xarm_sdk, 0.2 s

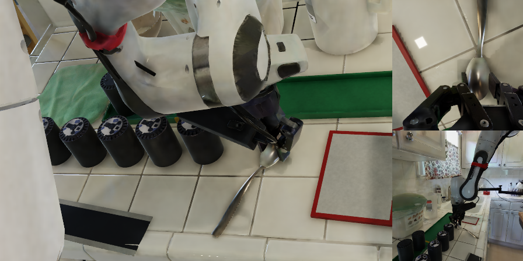R 548 36 18, 0 -2 -100, 43 90 -1, 36. Camera 0 -202 708, 60 39 -70, 24 -92 -31
arm.set_servo_cartesian([547.9, 35.8, 17.7, -179.2, 0.6, 154.6])
arm.set_gripper_position(350)

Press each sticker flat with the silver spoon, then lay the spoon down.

arm.set_servo_cartesian([553.7, 38.4, 17.6, -180.2, 0.2, 155.2])
arm.set_gripper_position(2)
